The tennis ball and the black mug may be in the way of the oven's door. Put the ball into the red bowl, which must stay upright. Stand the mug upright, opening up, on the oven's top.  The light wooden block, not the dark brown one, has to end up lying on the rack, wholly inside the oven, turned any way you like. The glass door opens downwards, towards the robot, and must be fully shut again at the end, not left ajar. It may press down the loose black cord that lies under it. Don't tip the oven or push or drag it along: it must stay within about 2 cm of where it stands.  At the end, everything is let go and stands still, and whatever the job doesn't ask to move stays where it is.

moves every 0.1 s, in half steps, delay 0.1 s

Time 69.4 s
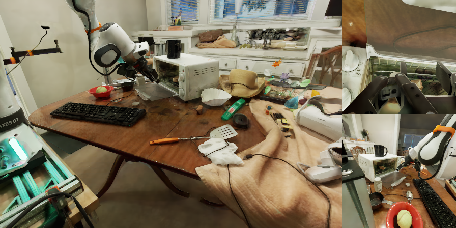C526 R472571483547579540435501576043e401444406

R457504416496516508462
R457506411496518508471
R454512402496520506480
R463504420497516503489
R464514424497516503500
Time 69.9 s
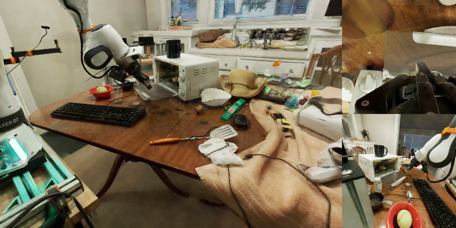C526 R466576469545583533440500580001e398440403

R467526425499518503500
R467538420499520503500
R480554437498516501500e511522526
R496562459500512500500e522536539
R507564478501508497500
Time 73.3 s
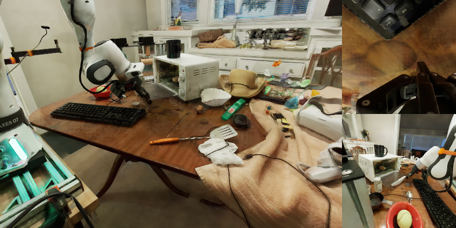C526 R467591460544586525450500587000e401448411

R549362531508496487500
R558364532508496487500
R563374533508496487500
R566388536506494487500
R569400539506494487500
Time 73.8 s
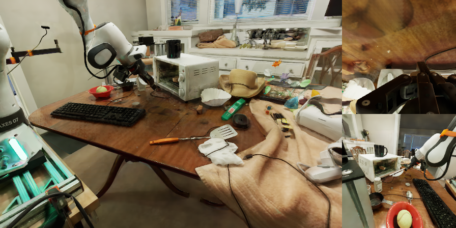C526 R474572465549582529450499587000e393440405

R572414542506496487500
R574426541504496488500
R556446531503496490500
R556458531500496489500
R553470530500496489500
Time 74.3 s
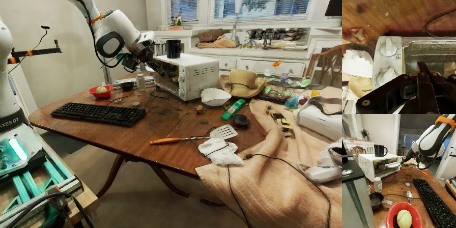C526 R486559472553578532450498587000e391438404

R553478528501496491500
R550484527499496492500
R548488521498496494500
R545492518496496495500
R536494511496496495500
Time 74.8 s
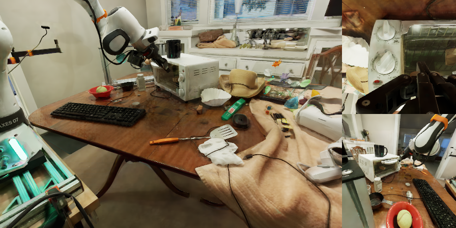C526 R492555477556576534450498587000e392440406

R531496510496496495500
R528498507497496497500
R529498509497496497500
R529498509497496497500
R531498508497496497500
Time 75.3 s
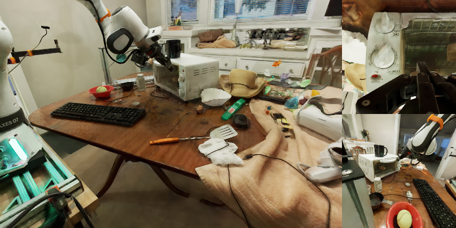C526 R496555479556576534450498587000e393441407

R525498504495496498500
R522500501495496498500
R516500498495496498500
R514500497496496495500
R512500498496496495500
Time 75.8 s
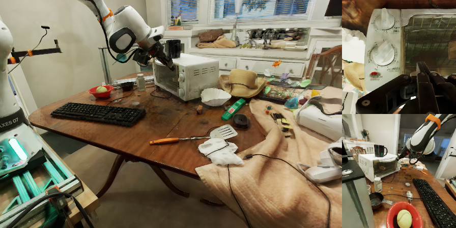C526 R497555480556576534450498587000e394442408

R513500500496496495500
R513500500
R513498500
R513498500
R493482488501500497540
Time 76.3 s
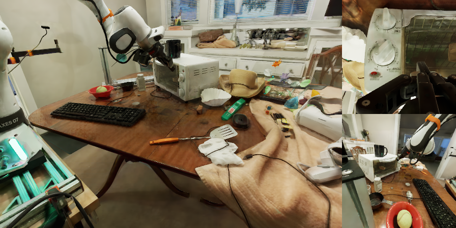C526 R497555480556576534448500586000e393442408

R474466475501502497540
R445444460501502497540
R418426444502502499540
R398428441503500503540
R387444441503498508540
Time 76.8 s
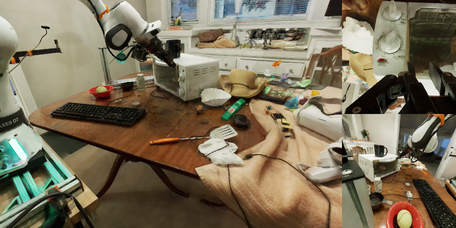C526 R496547477560573532450504586033e387440407

R406476451502496512540
R428502460501496515540
R452518466501498515534
R466520472500498513526
R470518477501498510517
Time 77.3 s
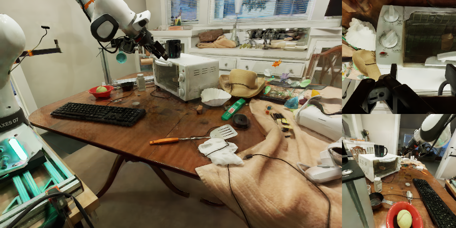C526 R487540473560573533449503586076e376434401

R470516481501498510509
R472510487503498508500
R477504495503498508500
R485498501
R494496502
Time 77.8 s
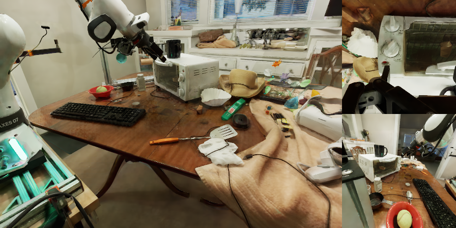C526 R483542470557575533449501586089e376433398

hold
R506500500
R508500499
R506502500
R506502500
R504502501
R504502501
R504502501
R504502501
R504500501
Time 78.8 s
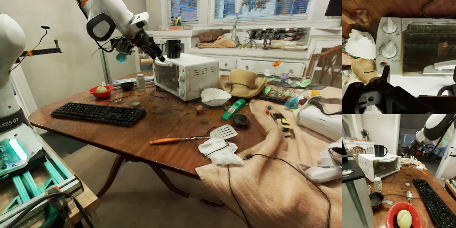C526 R482542470556576534448499586089e377432397

R505500502
R505498502
R504496505
R503496503
R501498504
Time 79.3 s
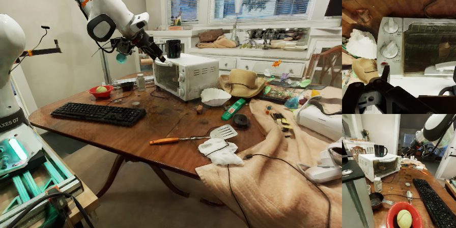C526 R483542470556576533448501586089e376432398

hold
hold
hold
hold
hold
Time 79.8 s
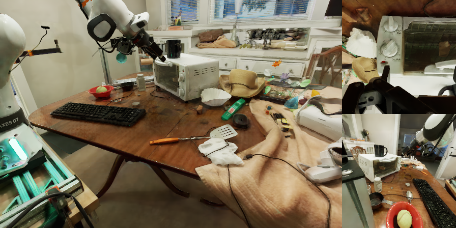C526 R483542470556575534448501586089e376432398

hold
hold
hold
hold
hold
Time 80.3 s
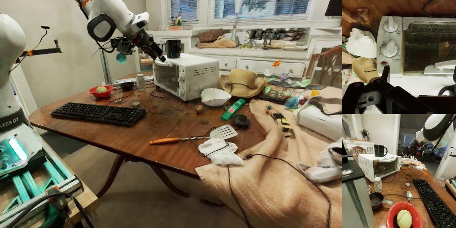C526 R483542470556576534448500586089e376432398

hold
hold
hold
hold
hold
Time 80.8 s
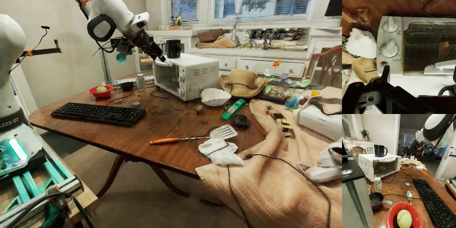C526 R483542470556576534448500586089e376432398

done
